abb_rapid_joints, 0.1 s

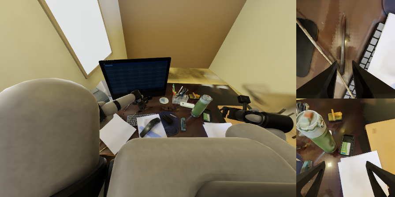R joints 32 28 61 -143 35 78 -20, 371 -469 230, 68 -18 -71, -26 -97 0, 85. L joints -31 24 -48 -81 -1 49 -40, 546 93 58, 16 -25 -96, -89 -45 -3, 30. Torso joints 704. Base. Camera 62 60 678, 70 -1 -72, -1 -100 1
T_ROB_R: MoveAbsJ [31.7,27.6,61.1,-143.5,35.1,77.8,-20.4], vmax, fine, tool0;
T_ROB_R: g_MoveTo 85.5;
T_ROB_L: MoveAbsJ [-31.4,24.2,-48.1,-80.5,-1.0,49.3,-39.9], vmax, fine, tool0;
T_ROB_L: g_MoveTo 30.2;
Set_torso [704.0];
Set_base [0.0,0.0,0.0];

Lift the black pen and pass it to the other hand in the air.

T_ROB_R: g_MoveTo 85.7;
T_ROB_L: MoveAbsJ [-30.6,20.8,-46.7,-74.6,-3.9,45.5,-40.3], vmax, fine, tool0;
T_ROB_L: g_MoveTo 30.4;
